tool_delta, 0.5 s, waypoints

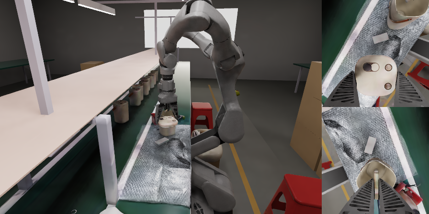R 44 476 1264, 0 100 -1, -86 0 50, 11. L 34 450 1008, 0 100 0, 91 0 41, 114. Camera 665, 0 34 94, 100 0 0

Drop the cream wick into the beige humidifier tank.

R500498581500500499498 L500500500500500500496
